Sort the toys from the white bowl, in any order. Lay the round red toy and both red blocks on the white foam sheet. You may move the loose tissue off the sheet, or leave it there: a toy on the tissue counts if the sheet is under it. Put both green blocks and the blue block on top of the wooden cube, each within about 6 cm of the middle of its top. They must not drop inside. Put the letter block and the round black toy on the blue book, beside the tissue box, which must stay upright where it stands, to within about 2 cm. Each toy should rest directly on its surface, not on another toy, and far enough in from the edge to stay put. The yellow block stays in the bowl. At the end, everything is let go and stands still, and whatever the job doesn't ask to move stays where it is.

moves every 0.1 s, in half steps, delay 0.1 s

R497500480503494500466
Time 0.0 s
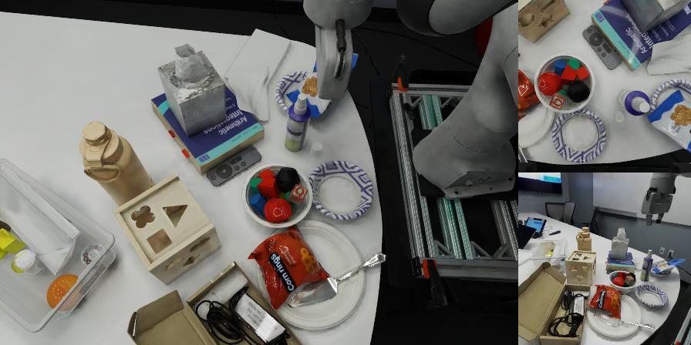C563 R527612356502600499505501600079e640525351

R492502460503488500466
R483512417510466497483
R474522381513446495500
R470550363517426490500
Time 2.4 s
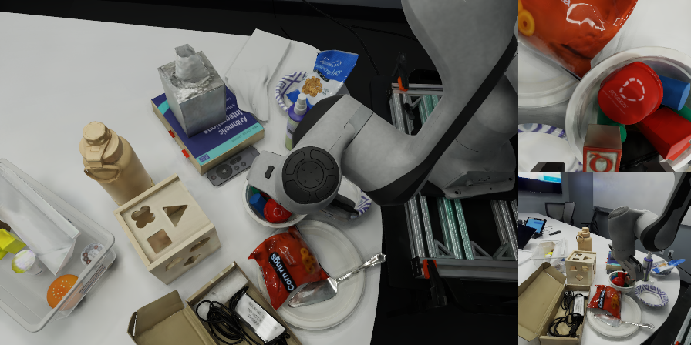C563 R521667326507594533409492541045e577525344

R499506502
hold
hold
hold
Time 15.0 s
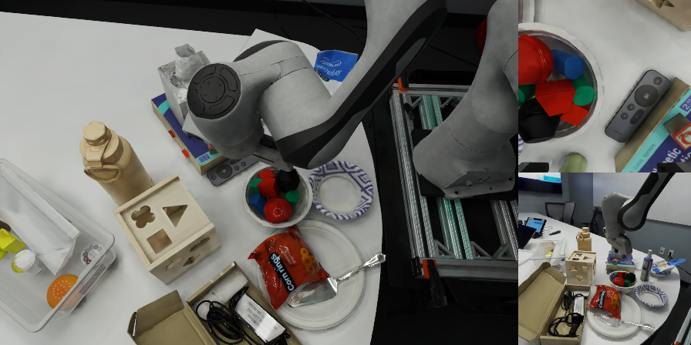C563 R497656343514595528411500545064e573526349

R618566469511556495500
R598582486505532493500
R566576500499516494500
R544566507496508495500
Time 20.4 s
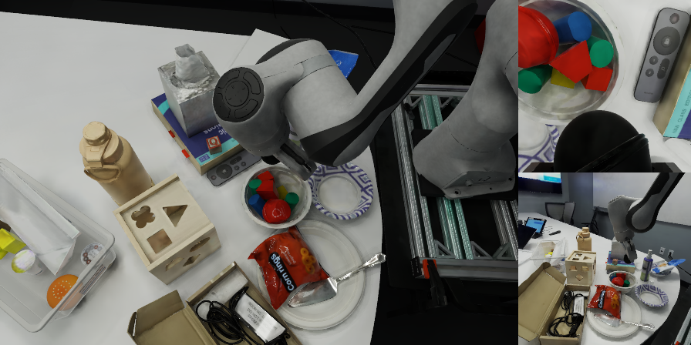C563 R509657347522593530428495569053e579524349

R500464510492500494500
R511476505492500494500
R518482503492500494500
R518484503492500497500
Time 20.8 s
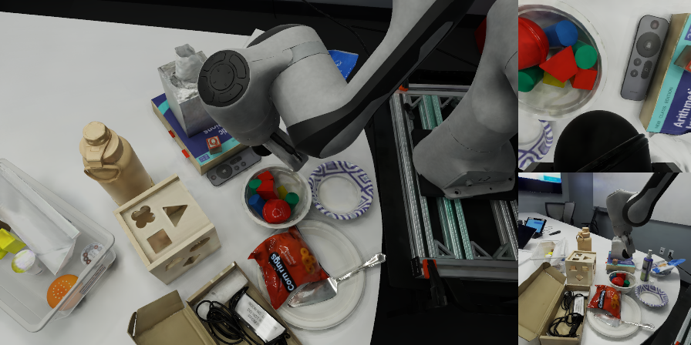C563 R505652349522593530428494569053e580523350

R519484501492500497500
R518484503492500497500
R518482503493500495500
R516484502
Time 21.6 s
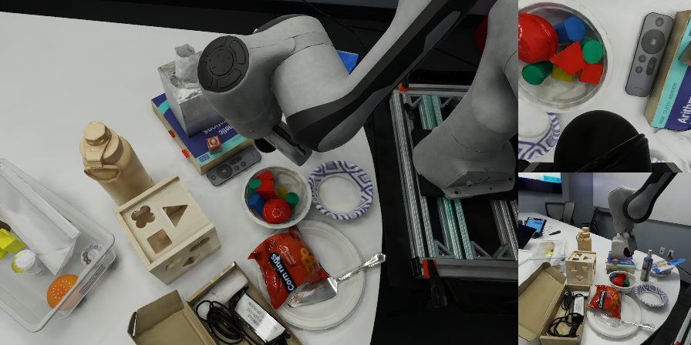C563 R507649350524593527428498569053e583522350

R503504500
R497504500
R496504499
R496502499
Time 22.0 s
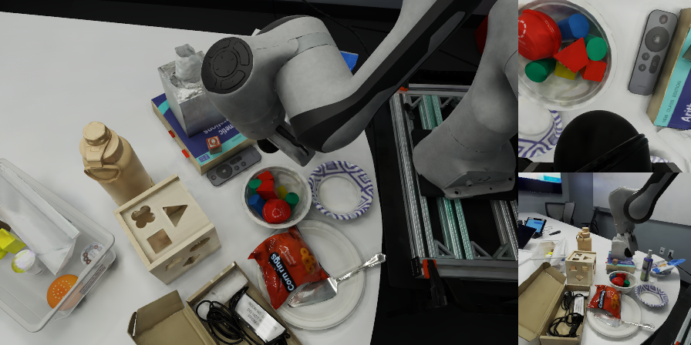C563 R508649349524593527428499569053e583522350

R496502499
R496502499
R496502499
R496502499
R496502499
R496502499
R497502500
R497502500
R488504516503512507500
R481504530504522515500
R468506551506544526500
R464508568507562535500
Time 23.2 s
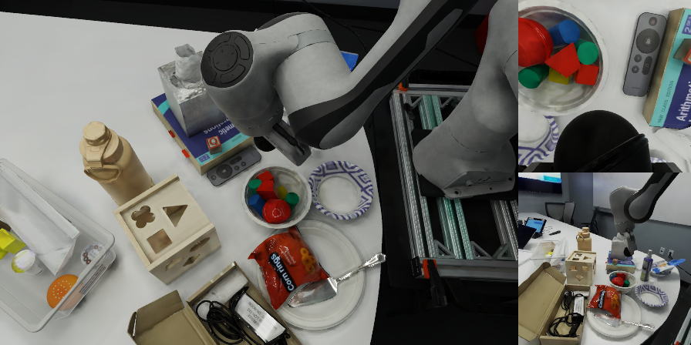C563 R507649350523594526431497572053e583522351

R465514573509572539500
R468518573508576540500
R471524565508576540500
R471528561505578541500
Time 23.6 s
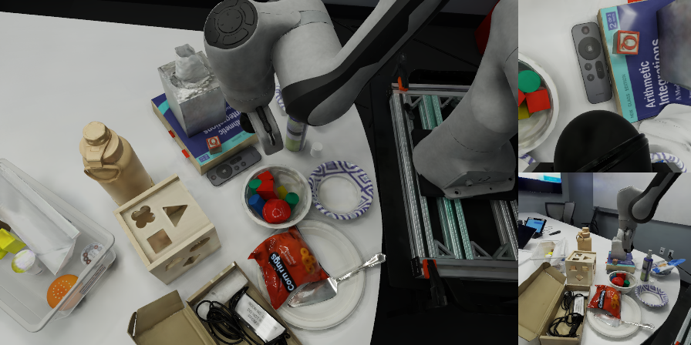C563 R500649360513597521462485591053e583522353

R476542554502578538500
R477552550499578539500
R482578546496572534500
R484598543495566531500
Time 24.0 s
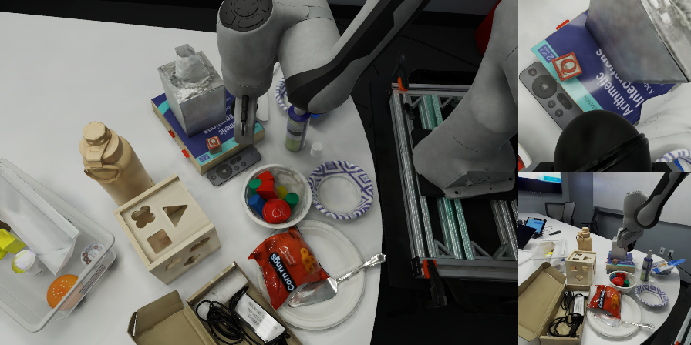C563 R495654369498598518513483598053e578524356

R490610535496542519500
R493616527499522509500
R494596515502508501500
R487574511
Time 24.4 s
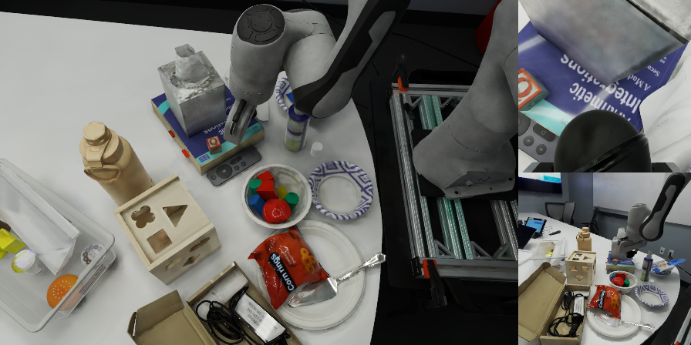C563 R495668374491598515537489592053e567529358

R482544504
R483522500506498499500
R486508500504496501500
R488502499504496501500
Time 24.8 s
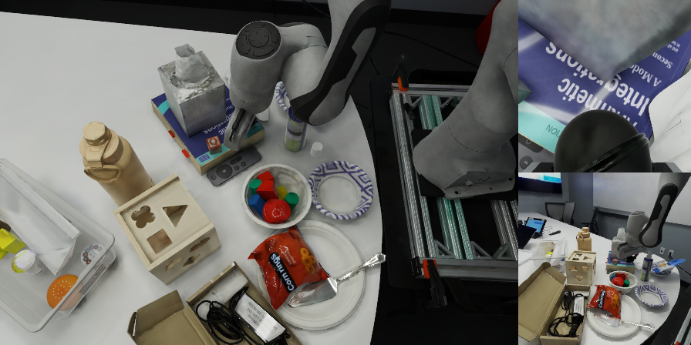C563 R494675375492599515538489592053e560534359

R491502499504496501500
R493504500504496501500
R494512501
R495522504
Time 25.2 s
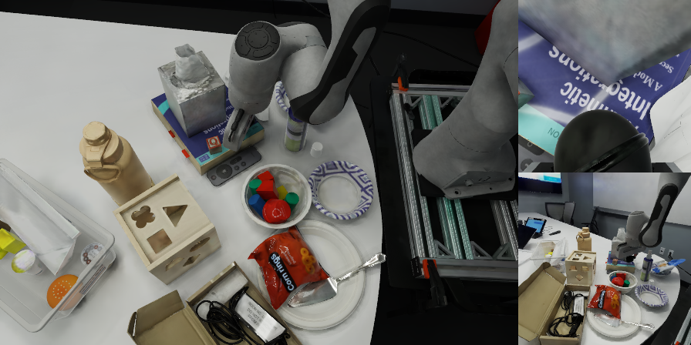C563 R493675375491598516537488592053e560534358

R495528504
R497530505
R496522502
R496514502
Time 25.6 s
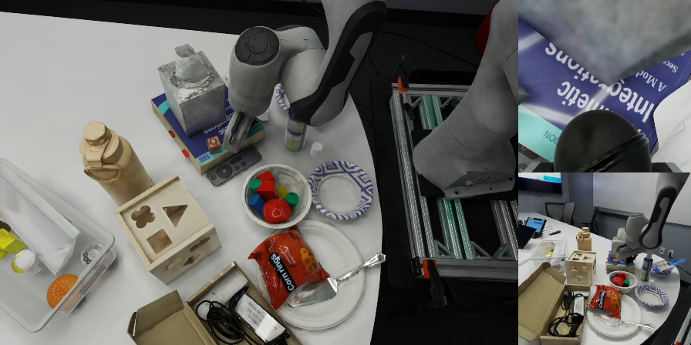C563 R493678376491598517537488592053e558535358

R496508502
R497504500
hold
hold
hold
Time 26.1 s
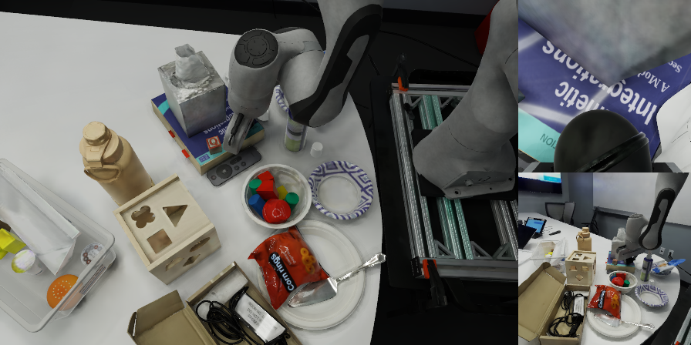C563 R493679376491598517537487592053e557536358

hold
hold
hold
hold
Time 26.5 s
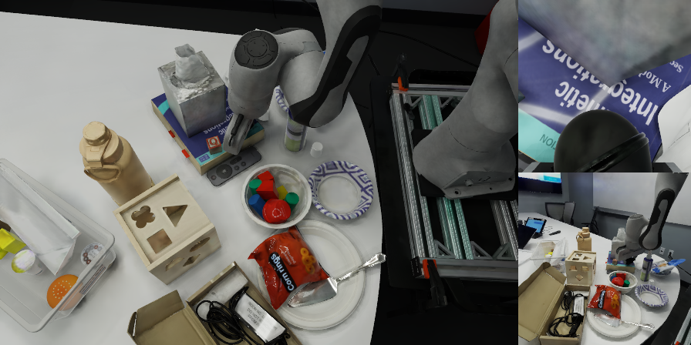C563 R493679376491598517537487592053e556537358

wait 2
R500498500500500500520
R500498500500500500520
R500498500500500500514
hold
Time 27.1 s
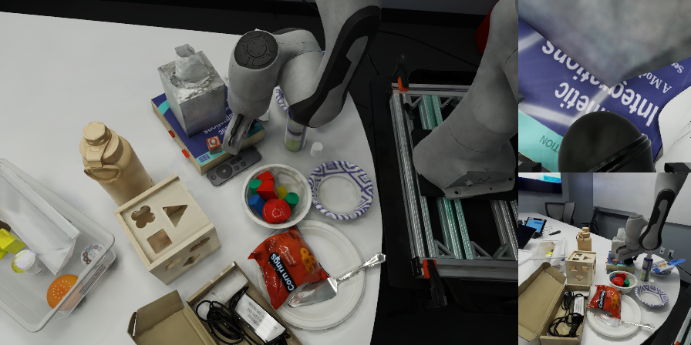C563 R493679376491598517537487592073e556537358

hold
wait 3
R505476496500500497500
R510454493501498496500
R512410479
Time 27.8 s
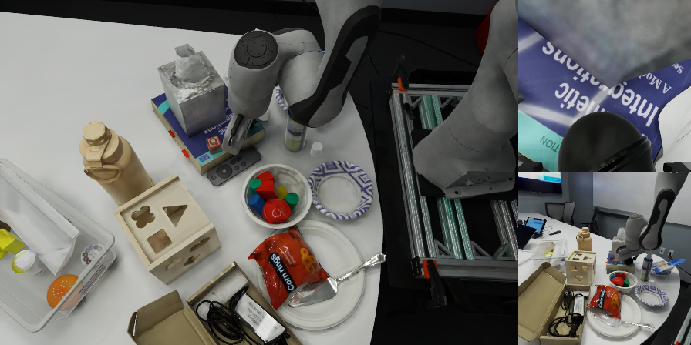C563 R493679376491598517537487592072e557536358

R517370466498498496500
R532348434490500500495
R553342408482502502495
R582378374474502501489
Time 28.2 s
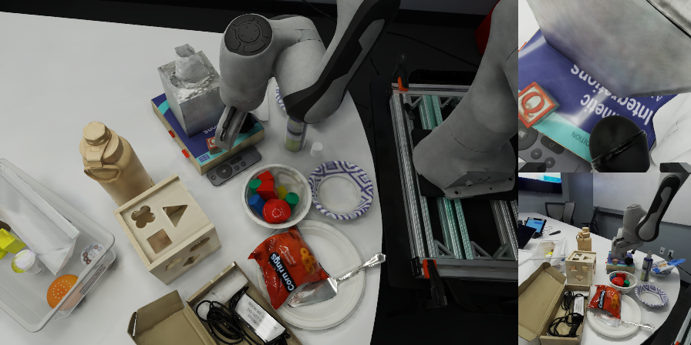C563 R490667372491598518537487592068e565530357

R601416351470500501489
R606456352473500500489
R601482361477498498495
R579522392481498499492
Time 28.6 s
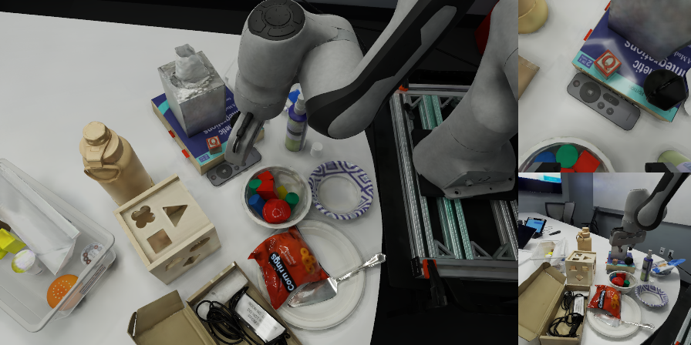C563 R499652348489599503539501592047e585522353

R559552417483498500500
R538582453488498499500
R523606475494498498500
R511602491
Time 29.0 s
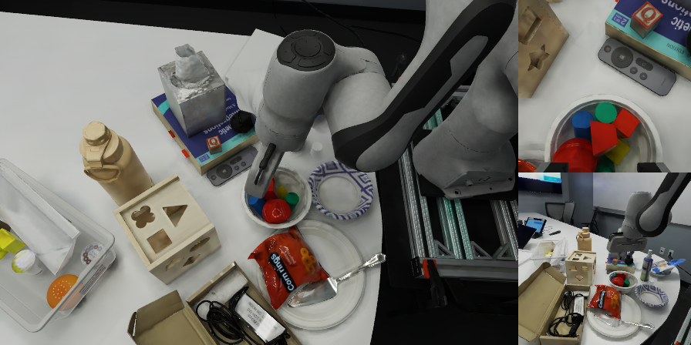C563 R506657335488599496539508592041e585522349

R506590495
R501560498
R496530499
R493510500
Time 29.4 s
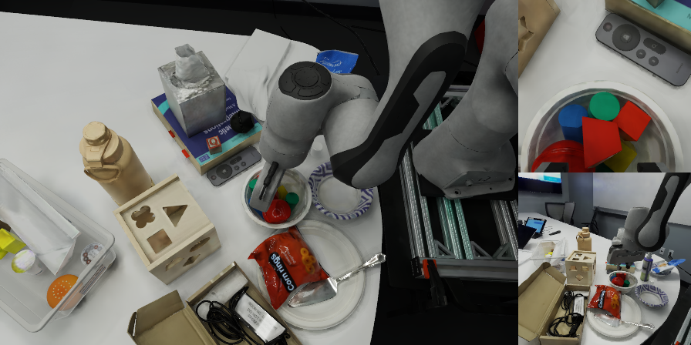C563 R508669334489599495539509592041e573526348

R496500499
hold
hold
hold
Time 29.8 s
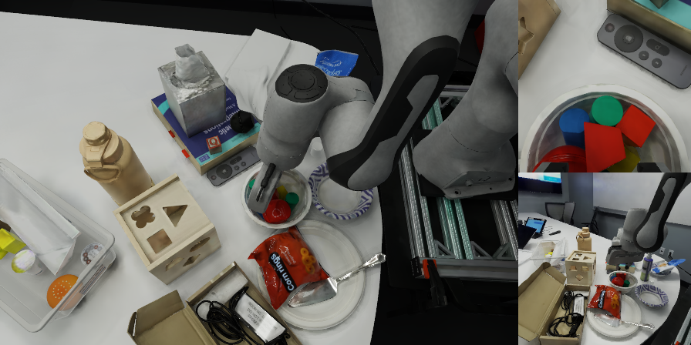C563 R507670334489599495538509592041e571527348

hold
hold
hold
hold
hold
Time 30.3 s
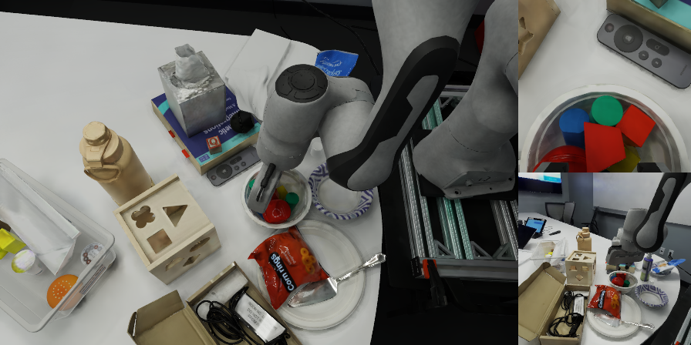C563 R507670334489599495539509592041e571527348

hold
R502514501
R498526499
R497536500
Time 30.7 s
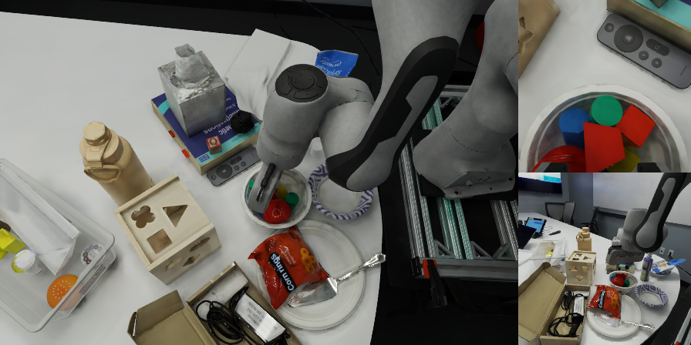C563 R507670334489599495539509592041e571527347

R494542498
R490544497
R485544497
R483538496
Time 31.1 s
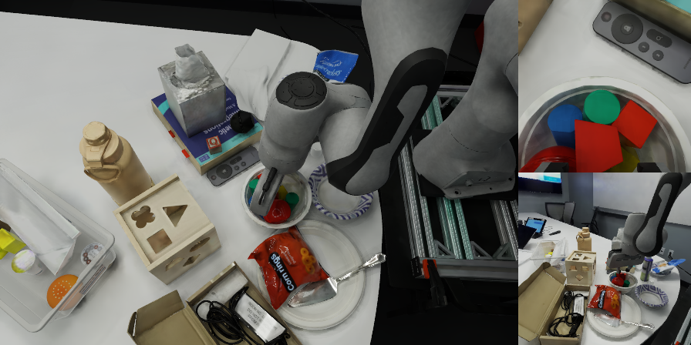C563 R508674334490599495539508592041e567530347

R483532496
R485522497
R487514498
R490508497
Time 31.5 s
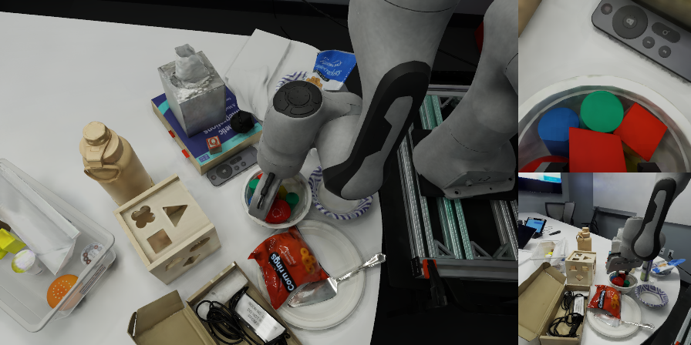C563 R508678334490599495539508592041e563532346

R490506497
R490504497498500503495
R491504499499500502495
R494506498499500502489
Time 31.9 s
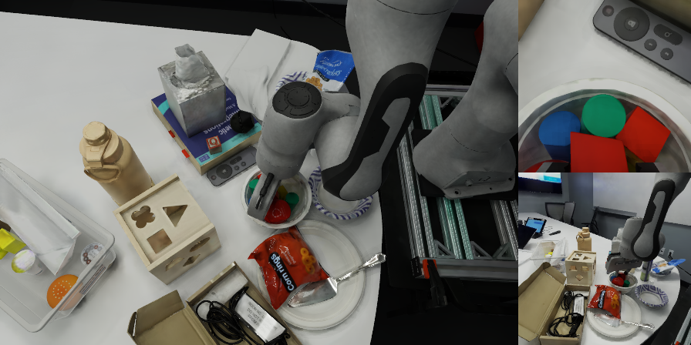C563 R507679334489599495539509592036e562533346

R497504500500500500489
R500502500500500500489
R500502500500500500489
R500502500500500500495
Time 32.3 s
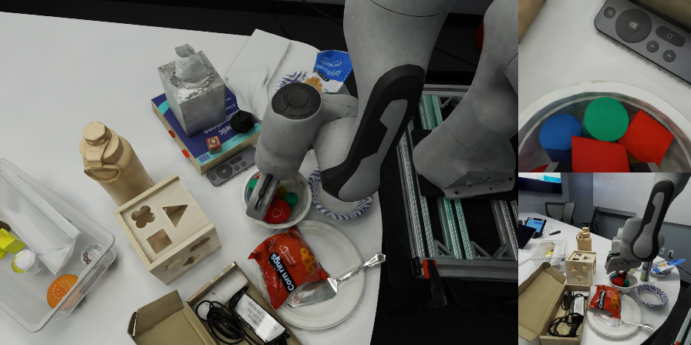C563 R506679334489599495539509592031e561533346

R500502500500500500495
R507488505500498497495
R514476508500496497505
R514458512
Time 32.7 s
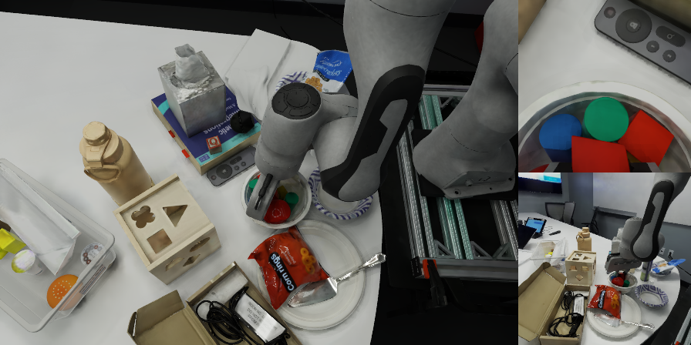C563 R506679334489599495538509592031e561533346

R514442515
R516406519
R519378518
R540362502500502500500
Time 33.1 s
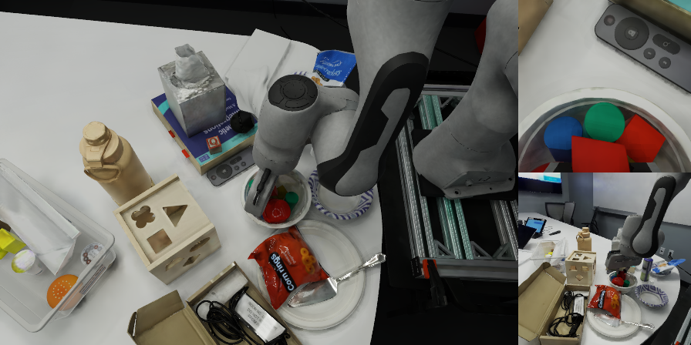C563 R505675335490599494537509592031e566530348

R565356485
R583370473
R594386468
R585414477
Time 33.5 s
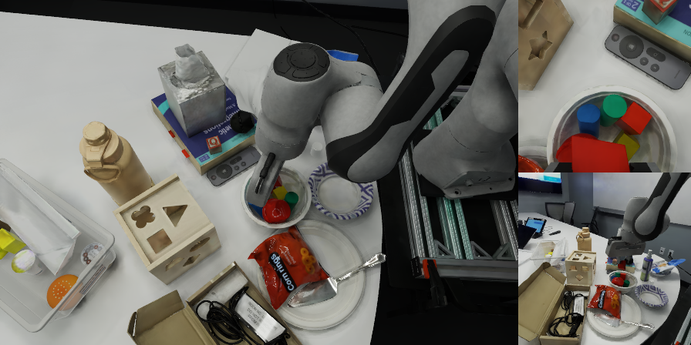C563 R508658332490599493537510592031e584522349

R572434485
R555458495
R543476501503506500500
R535486503503506500500
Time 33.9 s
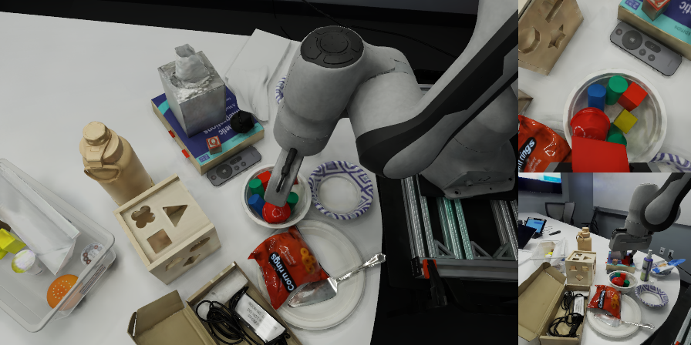C563 R514649329489599494536510593031e598519348

R530490502501506498500
R528490503501506498500
R528490503
R525488503
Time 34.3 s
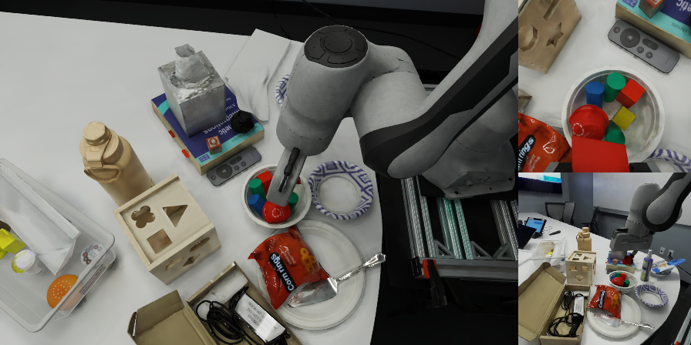C563 R515650329490599494537509592031e600519348

R519486501
R510486500
R504490498
hold
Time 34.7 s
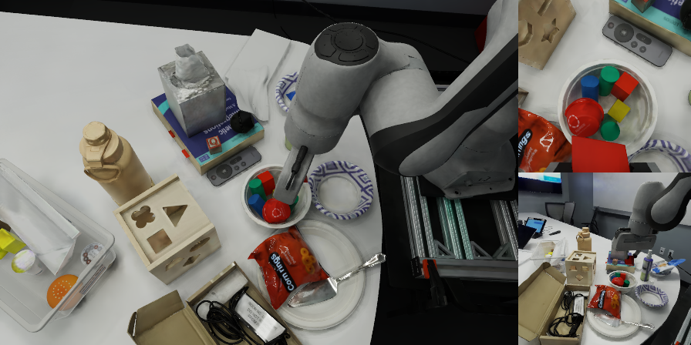C563 R518648330490599495539509592031e604518348

hold
R496506499
R496506499
R496506499
R496506499
R496506499
R496506499
R496506499
R496506499
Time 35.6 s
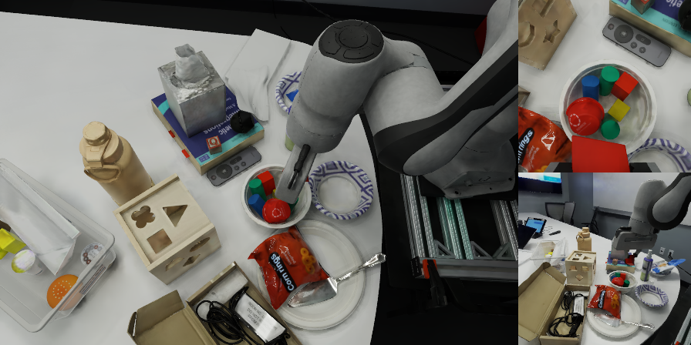C563 R518647329489599495539509592031e605518348

R496504499
R493502500
R493498500
R493498500
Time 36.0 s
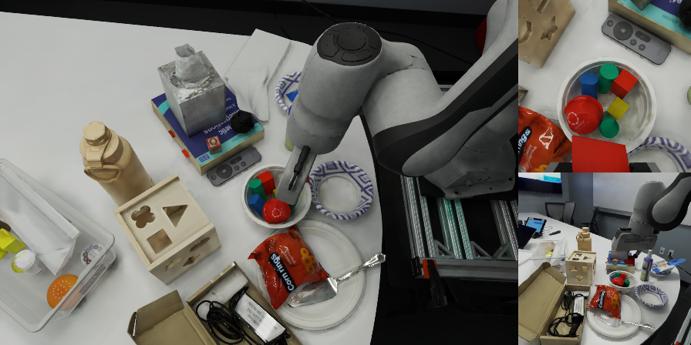C563 R519648329490599495539509592031e605518348

R493498500
R497500500
R497500500
hold
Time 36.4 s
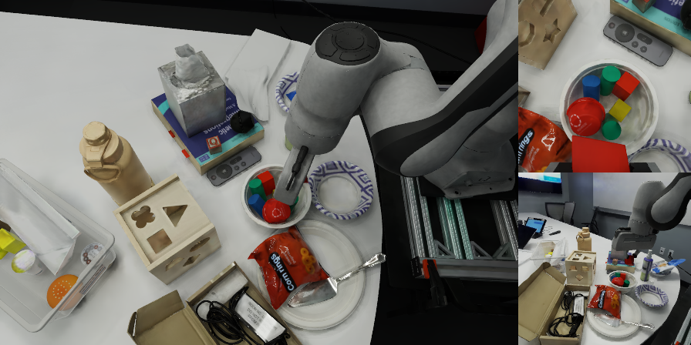C563 R518648329490599495539509592031e604518348

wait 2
R493498520
R488496538500498497500
R472490578497498490500
R460486611495496487500
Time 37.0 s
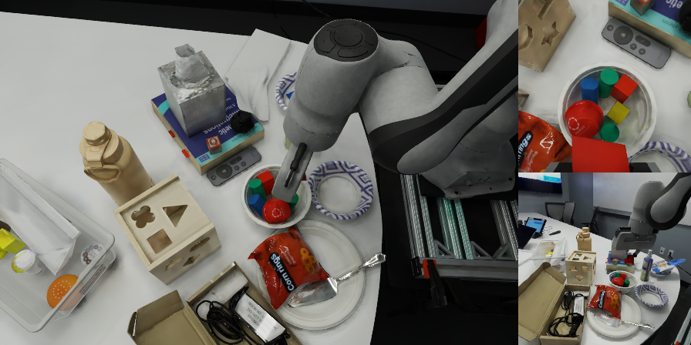C563 R517648331490599494539509592031e603518349

R450482643493494478500
R442480660491494474500
R445482667489492467500
R445486670487492466500
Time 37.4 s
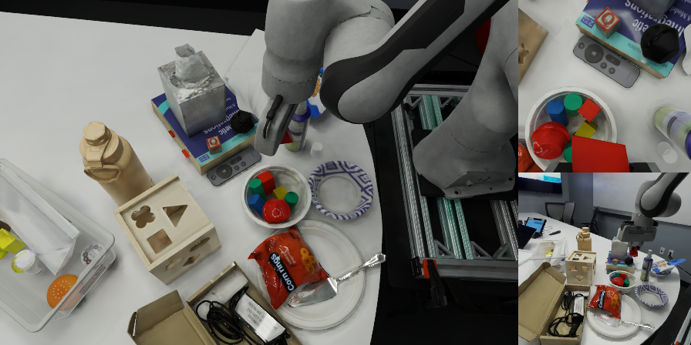C563 R510645352498600491538509592031e600519353

R453492670487490464500
R456498672486488461500
R464502675487488459500
R468504679487486456500
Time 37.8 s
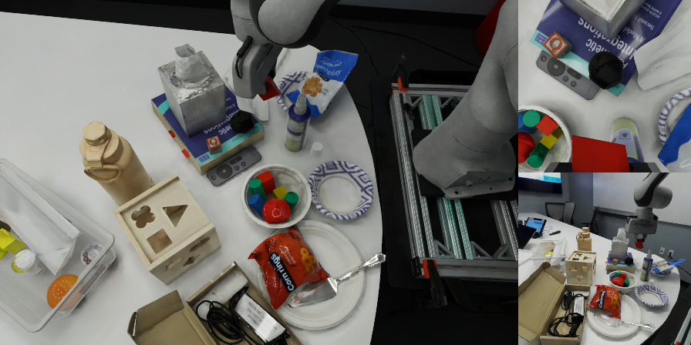C563 R504642378514597482537512592031e588521359

R475510683487486456500
R479516684487486456500
R487530684487486456500
R491540682487486456500
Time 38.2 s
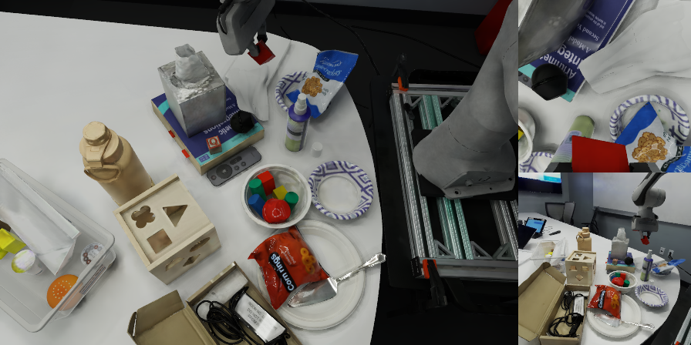C563 R501644404533591474536513592031e570529368

R498556678489486457500
R502566676487488459500
R510580669488488462500
R513588664488488465500
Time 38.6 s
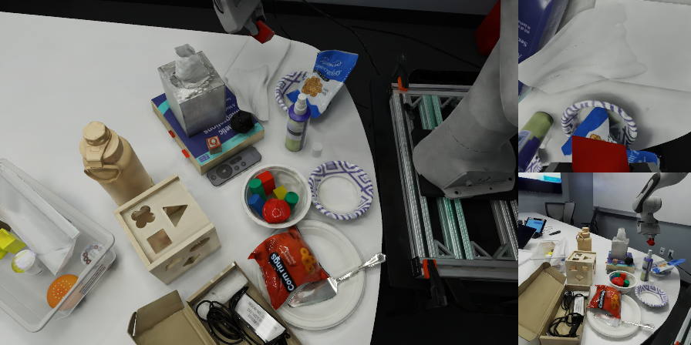C563 R501653429549581469534515593031e554546381

R520598647492490470500
R525606631493490473500
R527598593498492479500
R528588564500492486500
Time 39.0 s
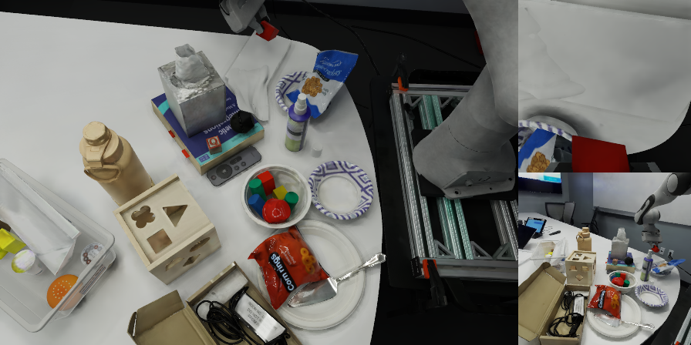C563 R505672448559573465534517592031e545568394

R522556538503492490500
R517528522503492492500
R507498517506494495500
R502478518505494496500
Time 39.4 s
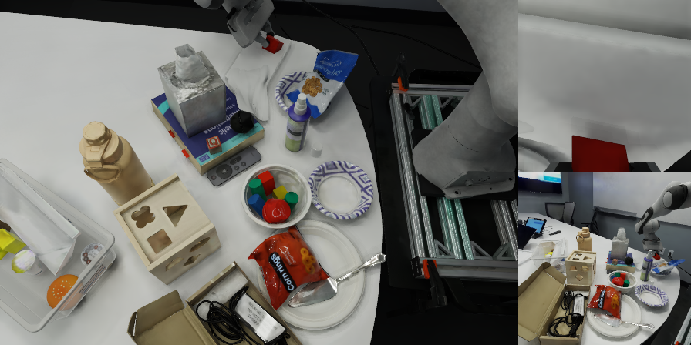C563 R509686452562570464534517592031e543581399

R500470520505494496500
R502470518505494496500
R503472517505494496500
R506474516505494496500
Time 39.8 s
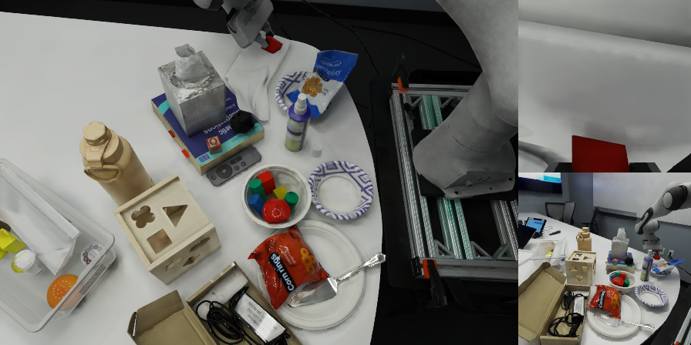C563 R508686453562570465534517593031e542582399

R507482510503496495500
R509494501
R511502495
R512508494
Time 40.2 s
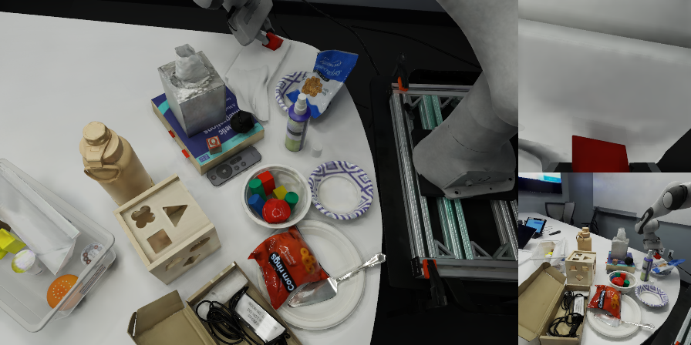C563 R509685454564570468532514594031e543581399

R512508494
R512508494
R510508493
R510506493
R509504494
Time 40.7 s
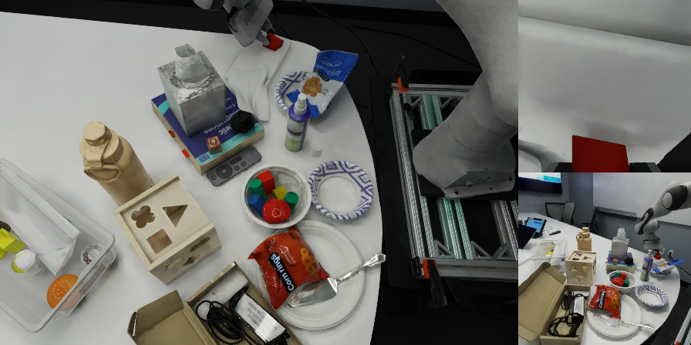C563 R509686454564569468532515594031e542582399

R505502496
hold
hold
hold
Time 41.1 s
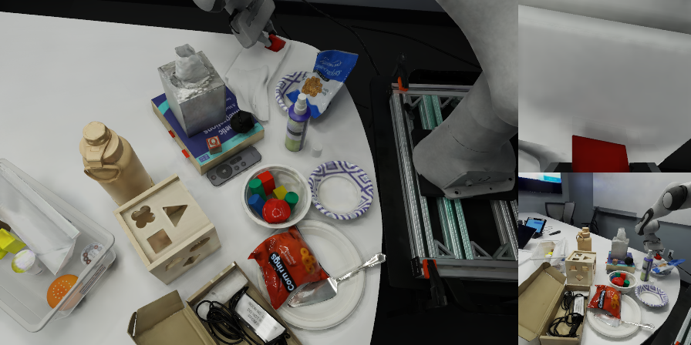C563 R511687454565569467532515594031e542582399

hold
hold
hold
hold
hold
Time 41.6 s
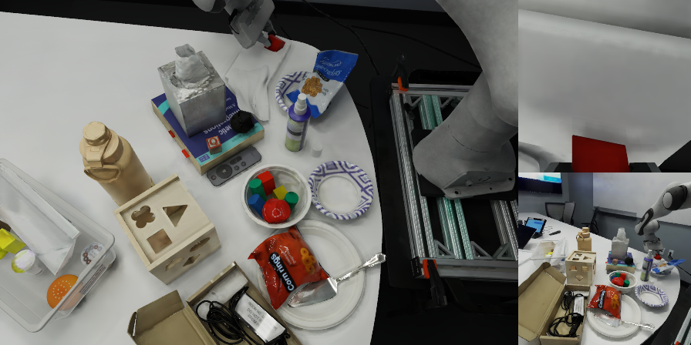C563 R510687454565569468532514594031e542582399

hold
hold
hold
hold
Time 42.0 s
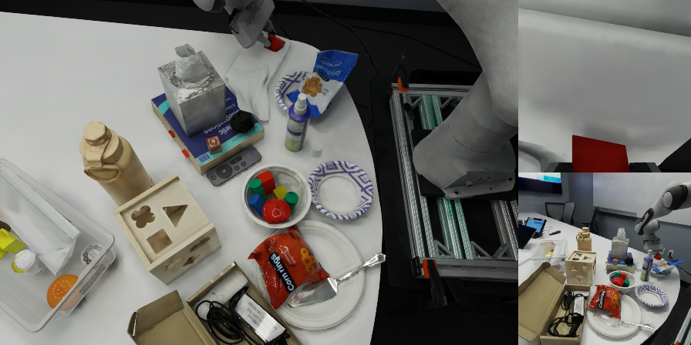C563 R510686454565569468532514594031e543581399

hold
hold
hold
R500502500500500500520
R500502500499500502520
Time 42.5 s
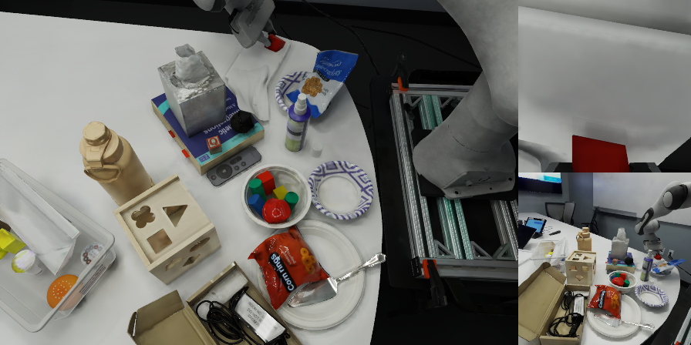C563 R510686453565569468532514594034e543581399

R500502500500500500514
hold
hold
hold
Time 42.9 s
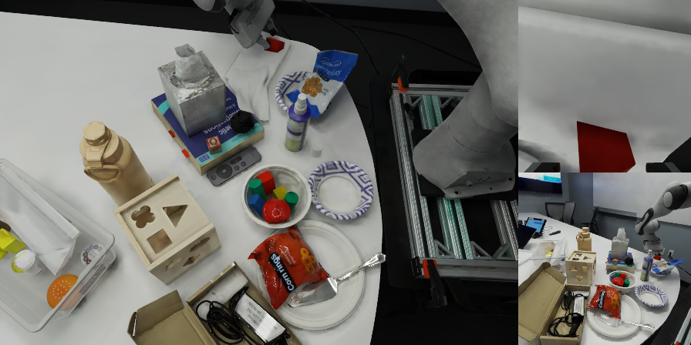C563 R510686453564569468532514594051e543581399

R496478502
R492456504497498498500
R480414490497498500500
R470380474
R469370429497498508524
R475374387497496515524
